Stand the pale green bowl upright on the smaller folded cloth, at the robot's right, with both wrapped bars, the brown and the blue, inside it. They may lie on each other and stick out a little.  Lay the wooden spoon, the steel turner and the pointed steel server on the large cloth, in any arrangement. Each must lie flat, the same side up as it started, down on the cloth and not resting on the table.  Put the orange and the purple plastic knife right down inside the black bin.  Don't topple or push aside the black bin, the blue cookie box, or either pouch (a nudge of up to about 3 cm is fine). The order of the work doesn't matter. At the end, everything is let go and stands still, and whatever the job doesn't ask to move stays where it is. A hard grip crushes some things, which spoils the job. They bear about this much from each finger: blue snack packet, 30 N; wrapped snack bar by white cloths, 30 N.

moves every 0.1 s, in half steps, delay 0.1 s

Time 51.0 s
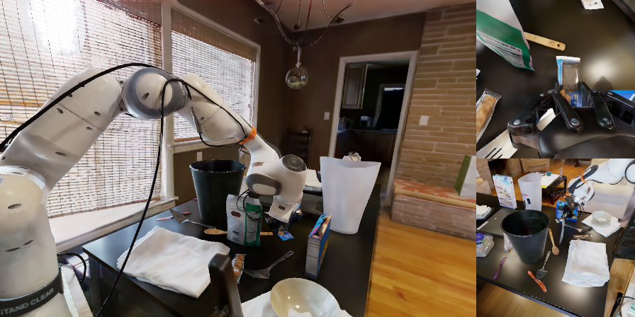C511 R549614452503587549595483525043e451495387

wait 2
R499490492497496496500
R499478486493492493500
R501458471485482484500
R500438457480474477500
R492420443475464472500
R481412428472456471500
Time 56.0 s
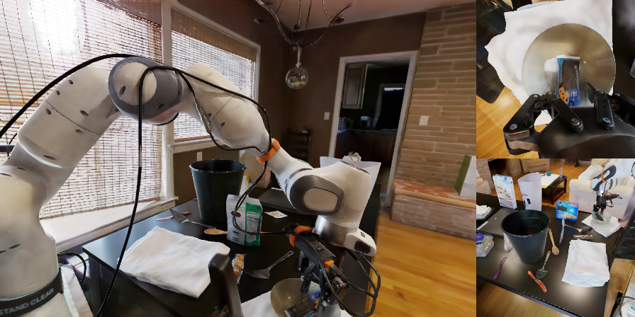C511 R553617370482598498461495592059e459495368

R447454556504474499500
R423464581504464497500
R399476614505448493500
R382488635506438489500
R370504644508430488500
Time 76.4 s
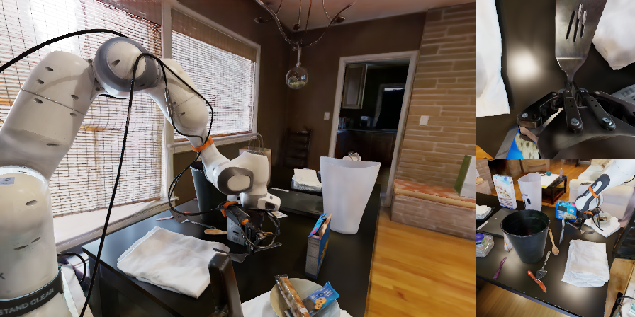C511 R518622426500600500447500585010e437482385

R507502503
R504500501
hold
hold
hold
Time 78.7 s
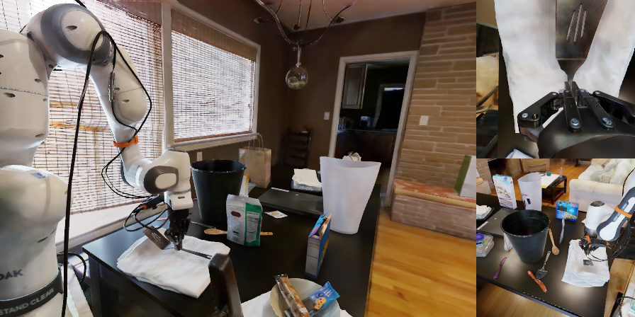C511 R453625432499600498533502594010e411468379

R487524494504508499490
R489518496502506500490
R491512498
R495506497502502500516
R496502501504502499516
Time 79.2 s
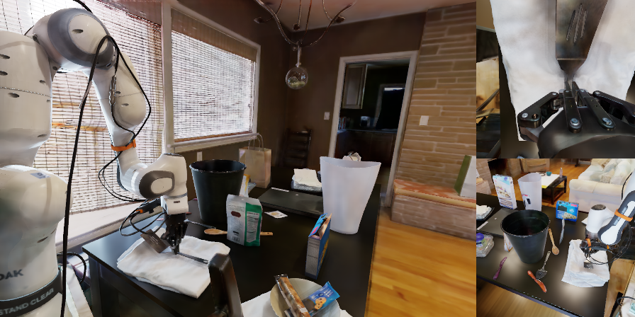C511 R452628431500600498535502594010e411469381

R496500501504502499516
R493500497502502500507
R495500495
R497500494
R497498496
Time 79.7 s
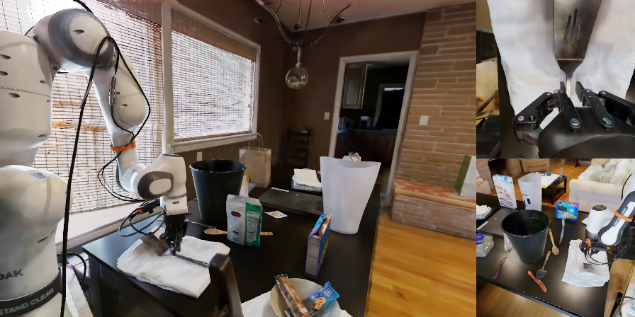C511 R451628432500600499536501593026e411469381

hold
hold
hold
hold
hold
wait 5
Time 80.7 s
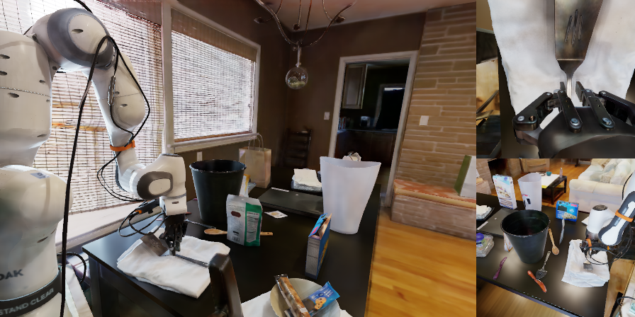C511 R451628432500600500536500593026e411469380

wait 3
R500484502
R501466504
R498450521499498492508
R497438537497498486508
R492440569496500476507
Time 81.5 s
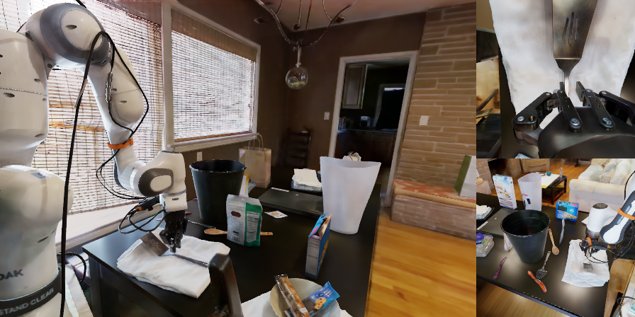C511 R452624433502600500536499593031e410467378

R491446593493500471500
R499462628489500461500
R508478655485500454500
R518502678483500450500
R524526695481500451500
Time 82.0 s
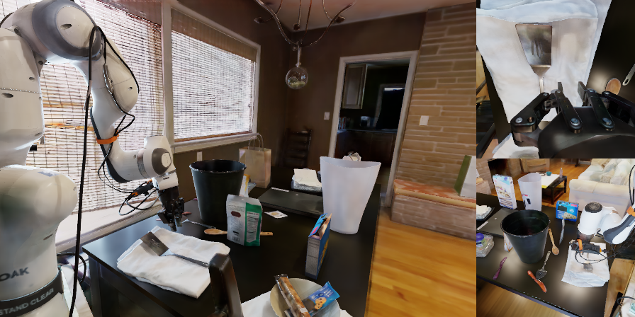C511 R449612455525597497533494594034e405468380

R529548704480498457500
R534562707480498459500
R537568690481496465500
R536568672482496471500
R530566643485496476500
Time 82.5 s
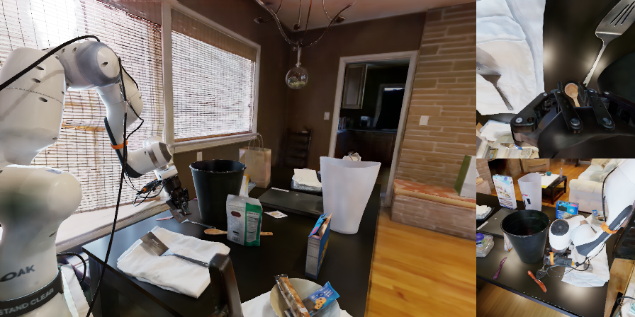C511 R451615484543590490531496595034e401479402

R524562620487498482500
R515564583490500488500
R508566555492500491500
R504554532493500495500
R499542518493500497500
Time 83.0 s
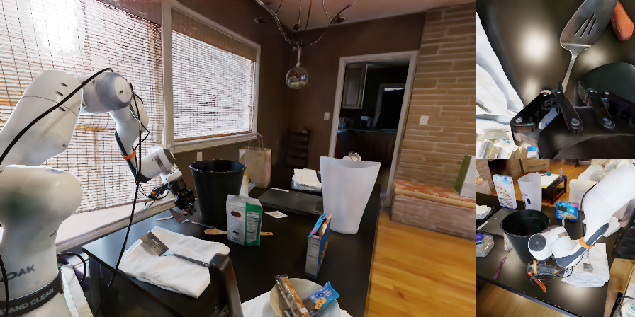C511 R454623501551585487529498596034e400493417

R498528511
R495520507
R495520505
R494520503
R494520503
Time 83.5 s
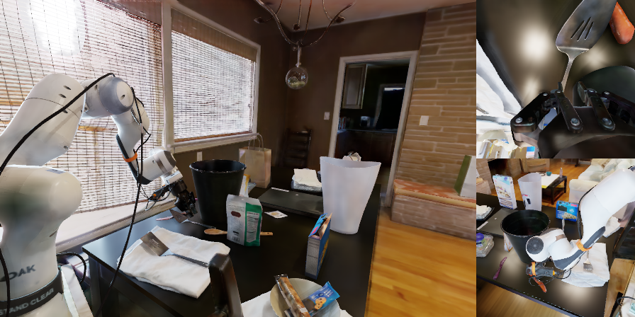C511 R455625502551585485530498595034e400497419

R496518503
R498510502
hold
hold
R502494500
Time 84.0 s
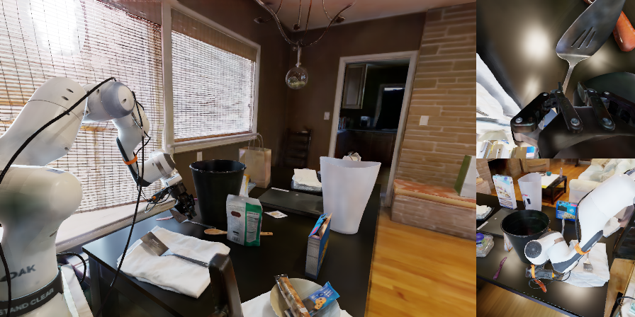C511 R454628503552584484530500595034e399499421

R500494498
R500496498
R501496496
R501496496
R501496496
R501496496
R501496496
R499496496
R499498496
R499498496
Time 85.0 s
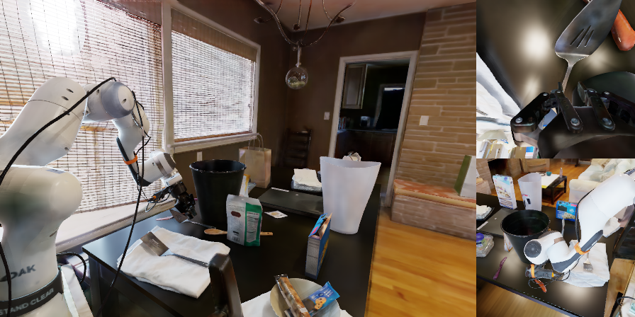C511 R454627503552584484529500596034e399499421

R499500496
R499500496
R499500496
hold
hold
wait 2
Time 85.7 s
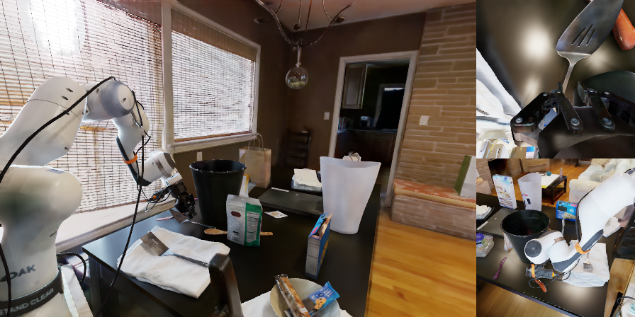C511 R454627502551584484530500596034e399498420

hold
R496512503
R494524503
R494530503
R495536507
R496538509
R494540513
R495538515
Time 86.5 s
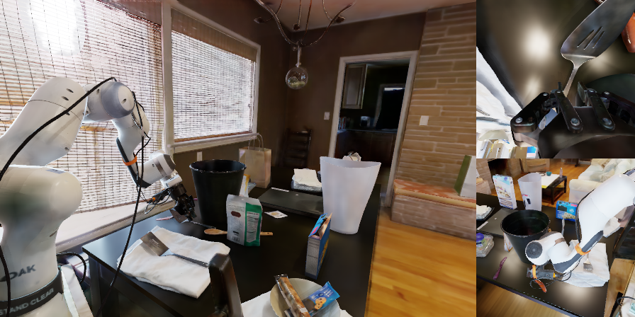C511 R454630501551584483529501596034e399499421

R497536517
R497532517
R497530519506500497500
R498526521506500497493
R500524520506502497493
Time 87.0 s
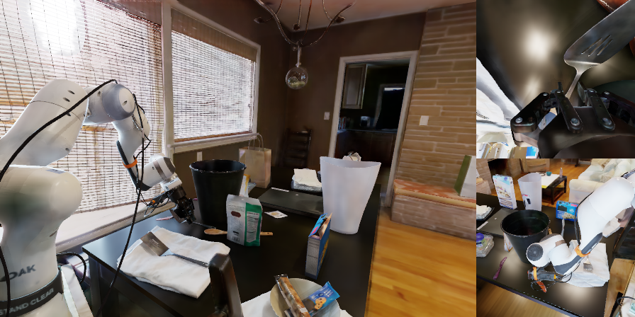C511 R454633500551584483529502596034e399500422

R500520520506502497488
R499518518506502497494
R501518518506502497489
R501520516506502497494
R501518516504502497480
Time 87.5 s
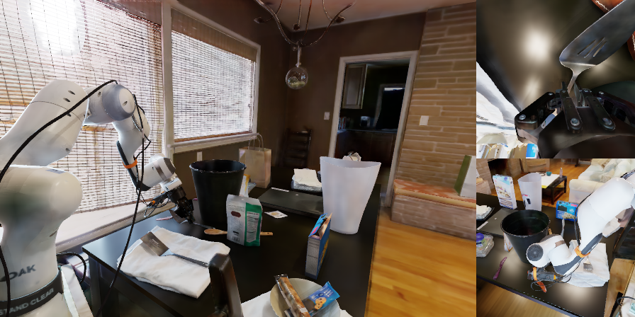C511 R453634501551585484529501596015e399501422

R503512514504500497485
R502506512504500497487e497510507
R502506512502500498488
R501482508502500498489
R501458506
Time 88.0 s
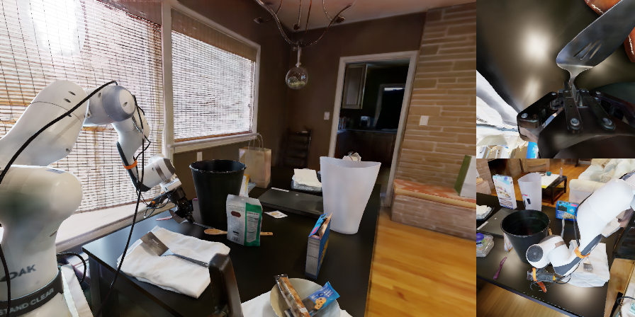C511 R453634502551584484529500596012e399501422

R499444494
R499434482
R497432448497500496490
R494436414493500497490
R495444397493500497490
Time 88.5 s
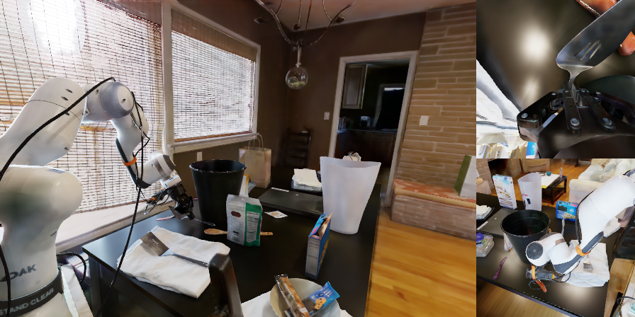C511 R453628501552584485530499596012e398497420

R497452395493500497490
R500458409
R500464425
R499470449
R498474468
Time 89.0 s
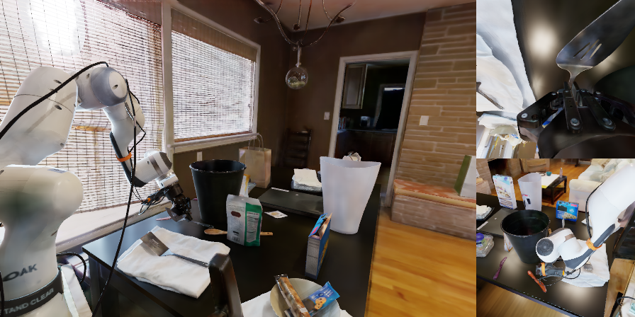C511 R453625488552583481531502595012e398490414

R498476480
R500476488
R500480490
R499484494
R499492496
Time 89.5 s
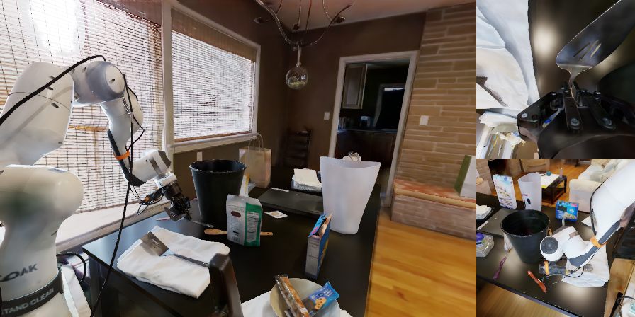C511 R453622485552583482530501595012e398487411

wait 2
R503504504
R503504504
R503504506
R503504506
R503504506
R503504506
R503504506
R503504506
R501504506
R501502504
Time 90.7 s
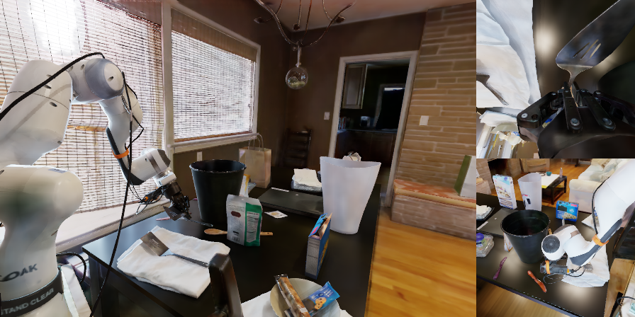C511 R453621484552583483530501596012e398486410

R501502504
hold
hold
hold
hold
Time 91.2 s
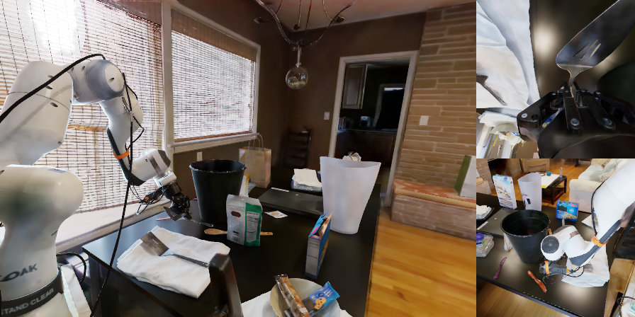C511 R453622485553583483529501596012e398486410

hold
R503496481
R506494466
R512490431499502504490
R514488400
R515482361503500506490
R516476334505498505490
R510478331505498505490
